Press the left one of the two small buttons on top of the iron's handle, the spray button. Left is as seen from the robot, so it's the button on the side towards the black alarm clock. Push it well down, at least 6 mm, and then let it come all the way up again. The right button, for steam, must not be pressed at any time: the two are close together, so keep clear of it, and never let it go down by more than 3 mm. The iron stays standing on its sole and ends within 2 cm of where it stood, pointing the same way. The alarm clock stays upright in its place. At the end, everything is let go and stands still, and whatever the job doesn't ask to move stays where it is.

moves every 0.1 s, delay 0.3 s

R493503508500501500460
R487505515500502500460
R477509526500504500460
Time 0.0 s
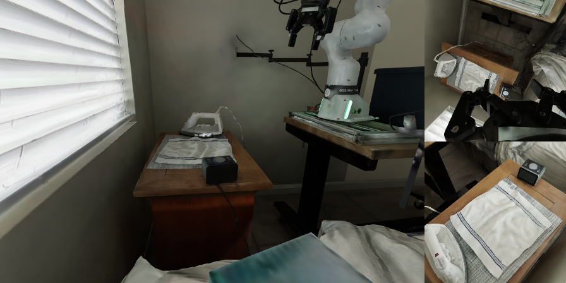C518 R568481421491598517544519412087e668384477

R469511534501505501460
R466513537501504500460
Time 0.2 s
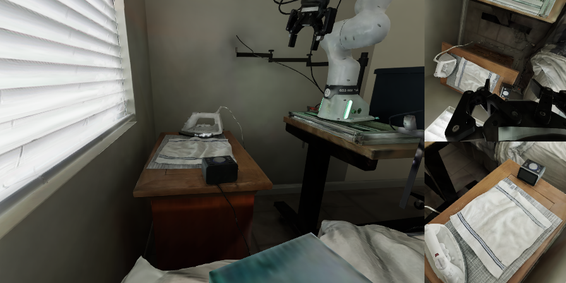C518 R568481421492598517544519412079e668384477

R465514538501504500460
R465514538501504500460
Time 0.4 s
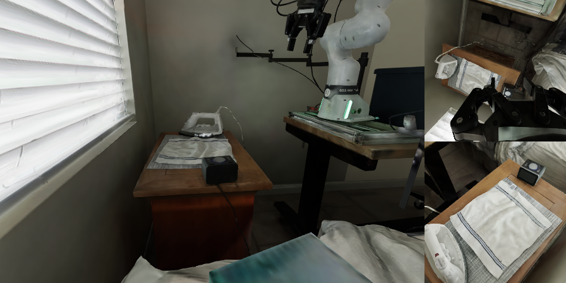C518 R565482424492598518541519411059e667383476

R464514538501504500466
R473511529501502500476
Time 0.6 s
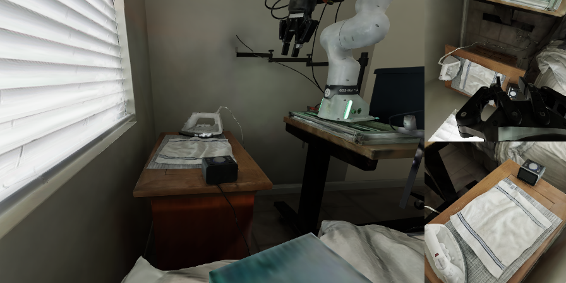C518 R560484430492598518538520410039e664382475

R473511529501502500486
R471510530501502501500
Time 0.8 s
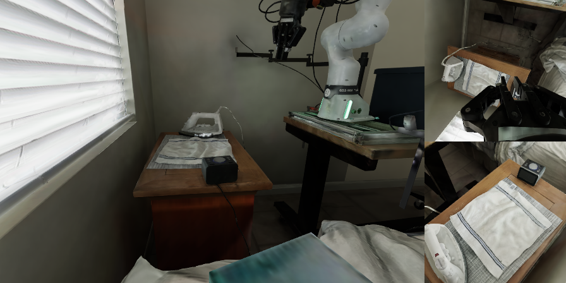C518 R556486435493598519536520409018e662381473

R466511535501503501500
R472508528
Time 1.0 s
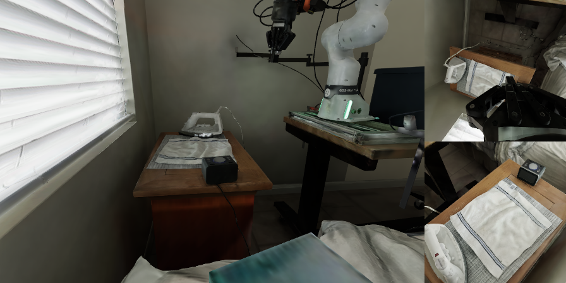C518 R552488439494598519533520408002e659380472

R471509529501502500500
R468510530501503500500
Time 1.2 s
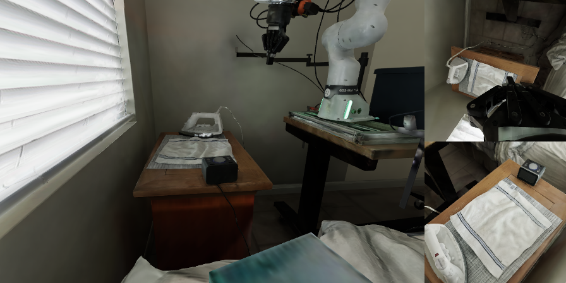C518 R548489443494598520531521407000e656380471

R464511534501503500500
R471509528
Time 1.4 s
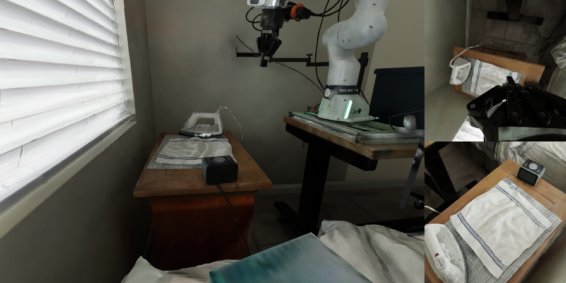C518 R545491448494598520529521407000e653379470

R470510529501502499500
R468511530501503500500
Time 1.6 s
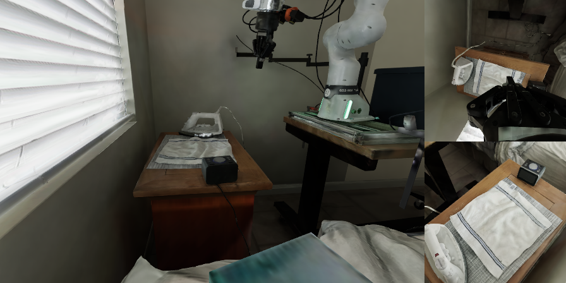C518 R541492451494598520527521406000e649378469

R464512534501504500500
R470510528
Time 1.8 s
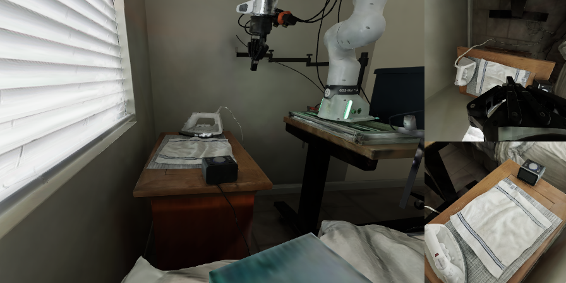C518 R538494456495598521525521406000e645378469

R469511529501503500500
R468512531501503500500
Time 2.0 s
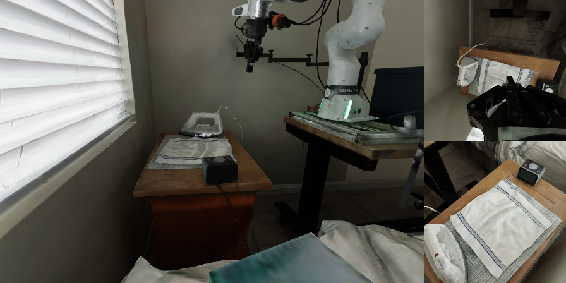C518 R534496460495598521524522405000e641377469

R465514535501504500500
R471511528501503500500
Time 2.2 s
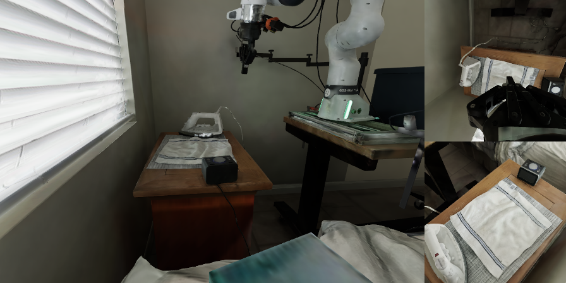C518 R530497464496598521521522405000e636377469

R469513529501503500500
R468514530501503500500
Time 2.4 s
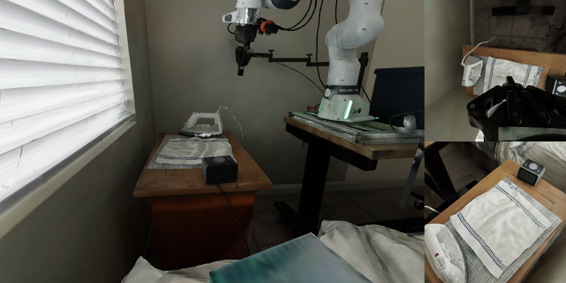C518 R526499468496598522520522404000e632377469

R465515535501504500500
R471512529501504500500
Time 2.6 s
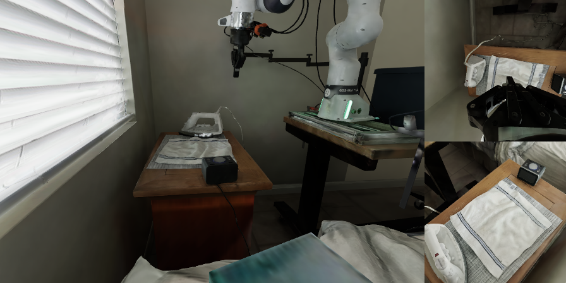C518 R523501472497597522517522404000e627377470

R469514530501504500500
R468515531501504501500
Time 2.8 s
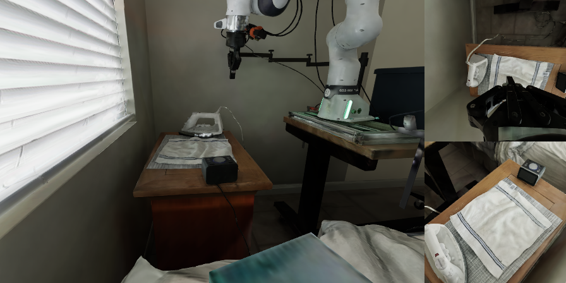C518 R519502476497597522516522404000e623378471

R465517535501505501500
R471514529501504501500
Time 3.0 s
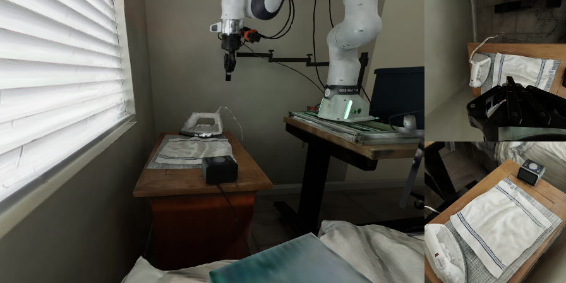C518 R515504480498597522514522404000e618379472

R470515530501505501500
R468516531501505501500
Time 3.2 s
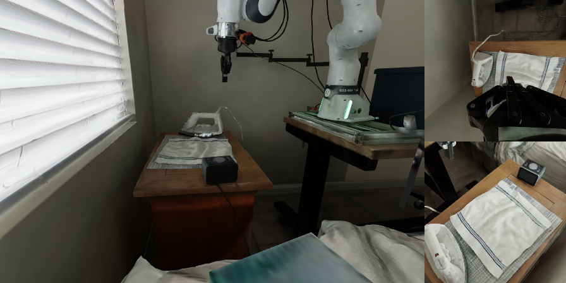C518 R512506484498597523512523403000e614380473

R465518534502505501500
R472515528502504501500
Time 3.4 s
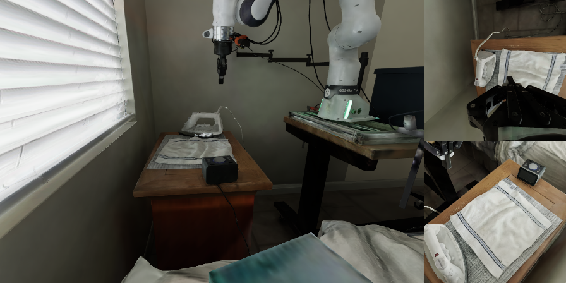C518 R508508488499597523510523403000e609381475

R471517529502505500500
R469519531501505500500
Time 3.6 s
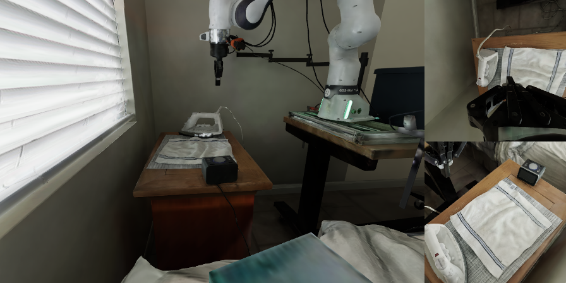C518 R504510492499597523508523403000e605383476

R466520535501506501500
R472517529501505501500
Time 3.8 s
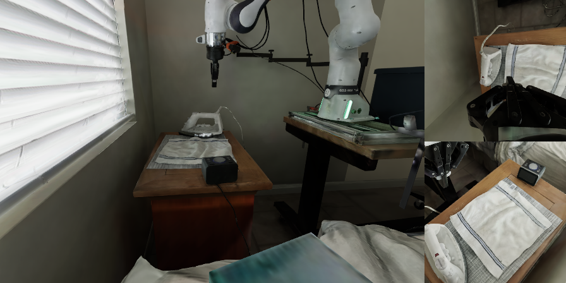C518 R501512496499597523506523403000e601385477

R471519530502505500500
R470520531502505500500
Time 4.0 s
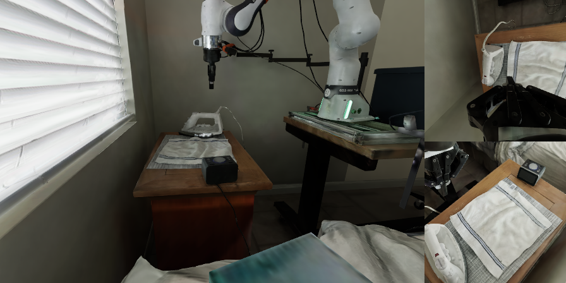C518 R497514499500597523504523403000e597387478

R467522534502505501500
R474519528502505500500
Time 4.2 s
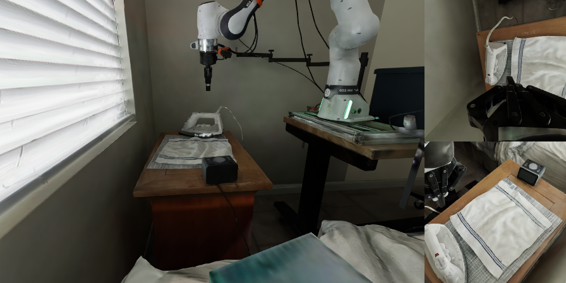C518 R493517504501597523501523403000e593389480

R473521530502505500500
R473523529502505500500
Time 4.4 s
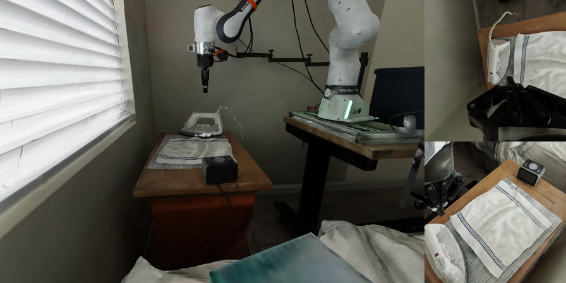C518 R490519507501597524499524403000e589392481

R474521528502505500500
R476522527501505500500
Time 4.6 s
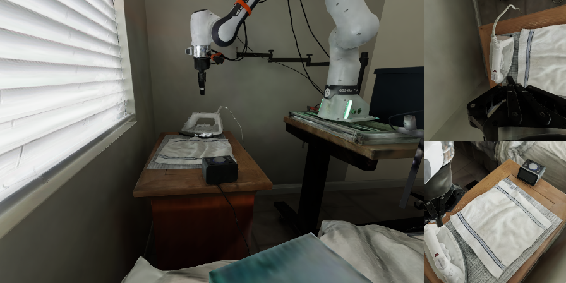C518 R486522511501597524497524403000e585395483

R479520524501505500500
R482518521501505500500
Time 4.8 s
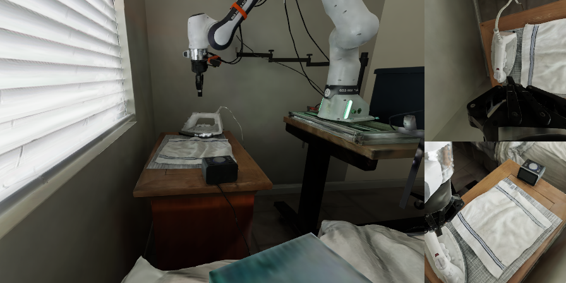C518 R483525515501597524496524403000e581398484

R486514516501504499500
R488512513501504499500
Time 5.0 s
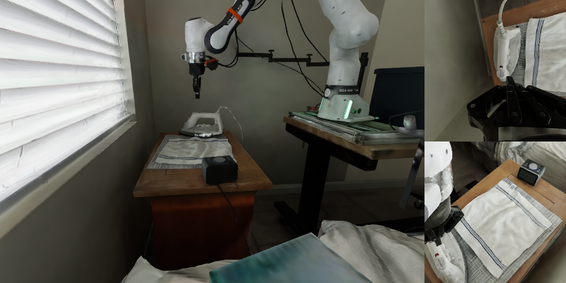C518 R480528518501597525494525403000e578401485

R491511511500504499500
R493509510500504499500
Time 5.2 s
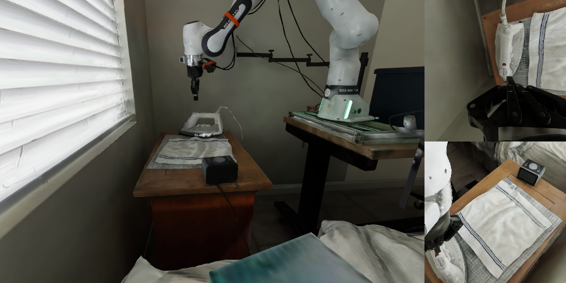C518 R477530521501597525492525404000e576404486

R495509510500503499500
R496508509500503499500
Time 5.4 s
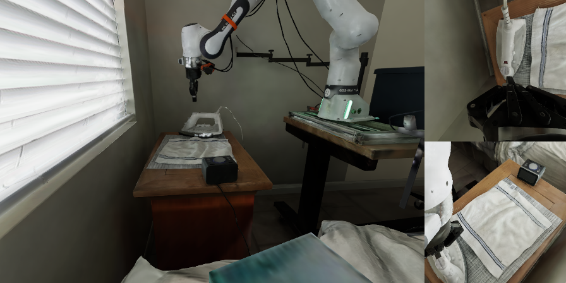C518 R476532522501597525492525404000e574406487

R497508508500503498500
R497508507500503498500
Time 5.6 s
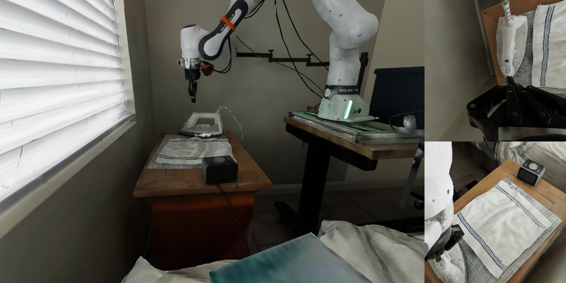C518 R474533523501597526491526404000e573407487

R498506506500503499500
R499504505500503499500
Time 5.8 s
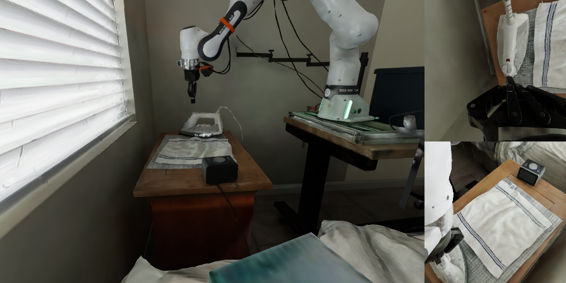C518 R474534524501597526491526404000e572409488

R500503504500503499500
R501502504
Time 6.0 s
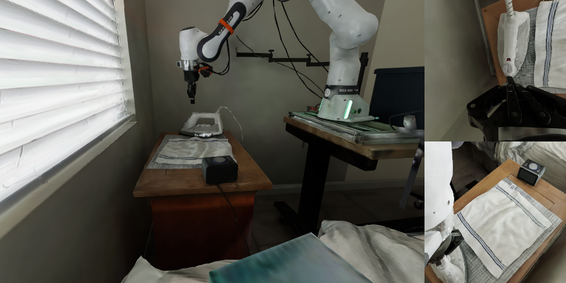C518 R473535524502597526490526404000e571409488

R501502503
R502502503
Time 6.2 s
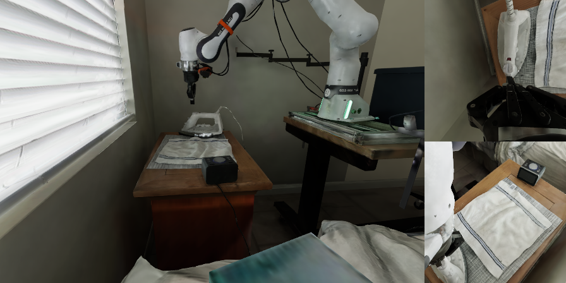C518 R473535525502597526490526404000e571410488

R501501503
R501501502
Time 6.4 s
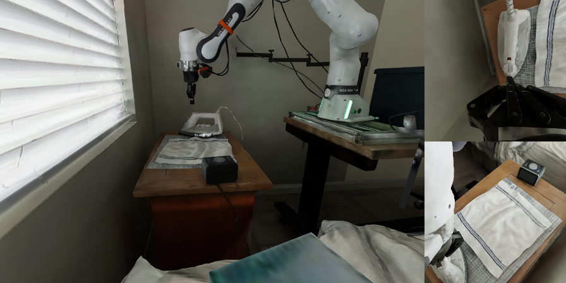C518 R473535525502597526490526404000e571410488

hold
hold
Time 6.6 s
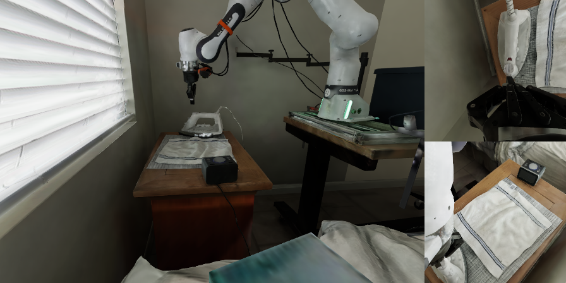C518 R473535525502597526489526404000e571410488

hold
hold
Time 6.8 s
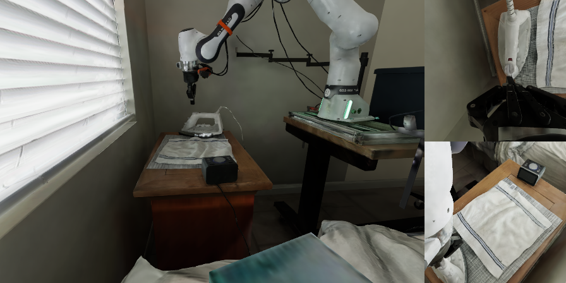C518 R473536526503597526488526404000e571411488

hold
R501502498
